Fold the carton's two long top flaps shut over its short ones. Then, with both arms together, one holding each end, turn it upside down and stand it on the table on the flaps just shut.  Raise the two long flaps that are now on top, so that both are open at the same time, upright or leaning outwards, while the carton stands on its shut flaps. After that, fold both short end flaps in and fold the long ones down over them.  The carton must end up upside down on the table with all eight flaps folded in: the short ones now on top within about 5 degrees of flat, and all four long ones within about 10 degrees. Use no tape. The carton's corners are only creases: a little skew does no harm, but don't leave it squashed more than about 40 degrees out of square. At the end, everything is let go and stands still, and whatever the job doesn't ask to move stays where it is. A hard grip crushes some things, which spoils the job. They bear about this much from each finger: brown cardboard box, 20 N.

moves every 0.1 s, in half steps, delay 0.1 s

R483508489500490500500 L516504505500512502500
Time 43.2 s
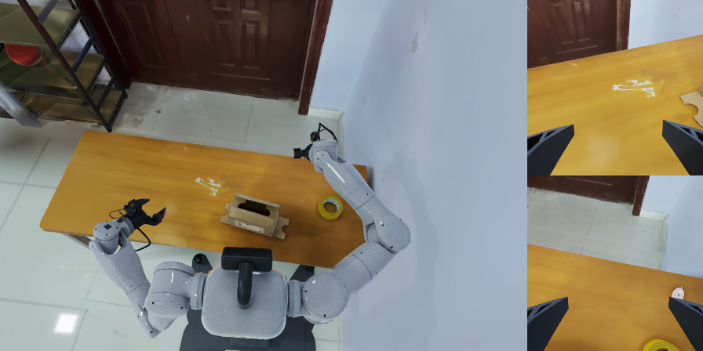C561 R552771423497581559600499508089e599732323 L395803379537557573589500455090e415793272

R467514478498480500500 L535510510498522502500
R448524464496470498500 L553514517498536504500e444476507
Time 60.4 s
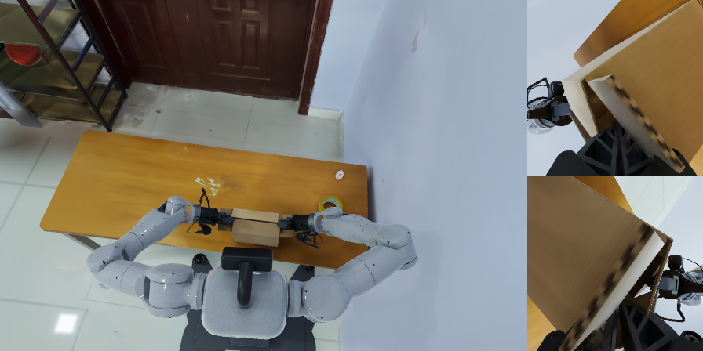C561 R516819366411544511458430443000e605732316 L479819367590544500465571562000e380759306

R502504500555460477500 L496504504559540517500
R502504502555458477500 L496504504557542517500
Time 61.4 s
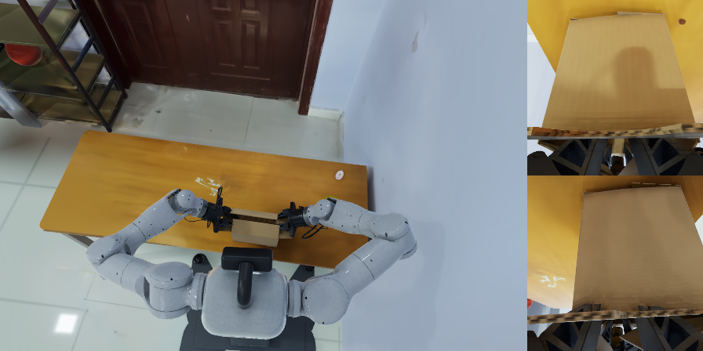C561 R516821366423564505493500400028e601723321 L478821368577564496506500600031e381755311

R504506494498500498513 L498498502500500500511
R506508494498500498507
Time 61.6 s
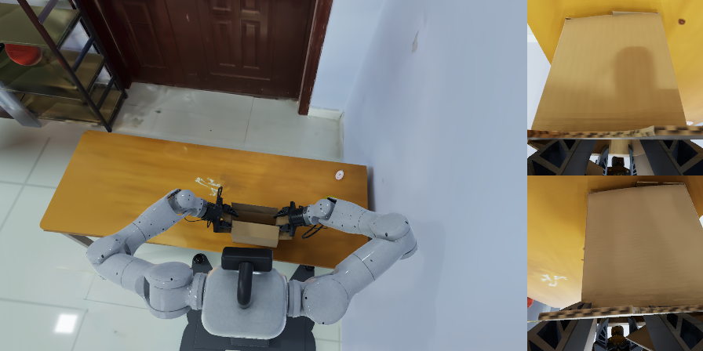C561 R516820367423564506493501400039e601723321 L478821368577564496506500600046e381755311

R506508496498500498507
R506508496498500498507
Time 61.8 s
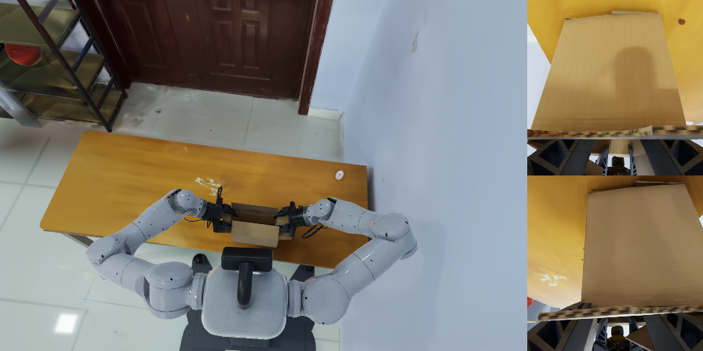C561 R516820366423564505493501400039e601723321 L478821368577564495506500600047e381755311

R506508496498500498507
R506508496500500496526 L500500500500500500520
R506508496500500496526 L500500500500500502520
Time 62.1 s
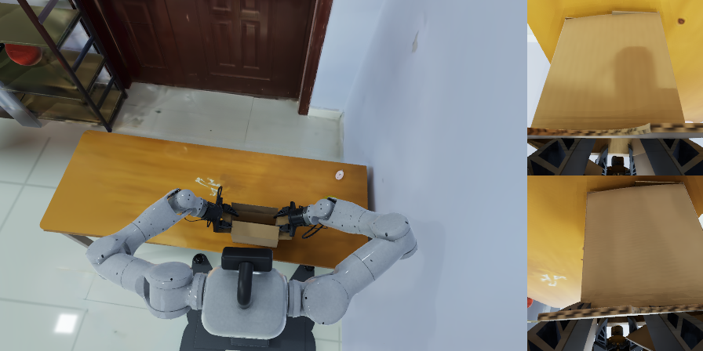C561 R516820366423563505493500400039e601723321 L478821368577564495506500600047e381755312

R504508496497500482534 L502500500501500516522
R500502500496500468516 L504500500504500532513
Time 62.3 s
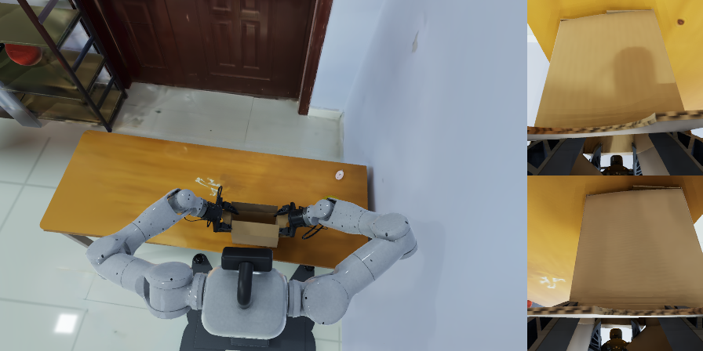C561 R516821366425566505494500400065e601722321 L478821368575566496505500600068e381755312

R494502502498500458514 L514498499504502540513
R490502500500498454508 L518498499504502544509
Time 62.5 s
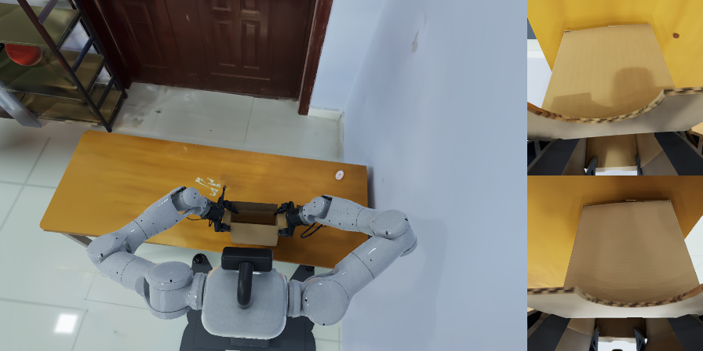C561 R516822366435575504493499400077e599718323 L477822368565576496505501600078e382754314

R484502499500496456510 L524498499504504542511
R480502501498498458507 L528500501506504540507
